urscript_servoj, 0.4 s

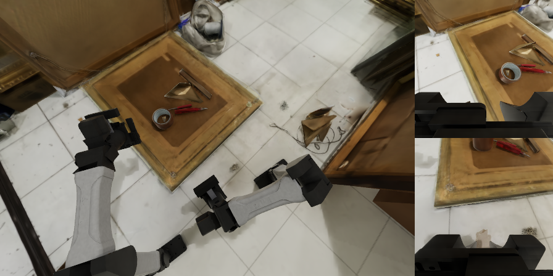R joints 85 102 68 -54 40 82, 104 -4 53, 64 -3 -77, 2 -100 5, 28. L joints -17 109 101 -40 0 0, 467 169 185, 65 -20 -73, -29 -96 0, 73. Camera 120 14 780, 28 -19 -94, -55 -84 1
servoj([1.4790, 1.7759, 1.1857, -0.9364, 0.6917, 1.4257]) # right
rq_move(157) # right
servoj([-0.2891, 1.9002, 1.7713, -0.6991, 0.0045, 0.0010]) # left
rq_move(3) # left

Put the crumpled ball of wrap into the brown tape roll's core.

servoj([1.4813, 1.7071, 1.3065, -1.1079, 0.6929, 1.4286]) # right
rq_move(255) # right
rq_move(0) # left
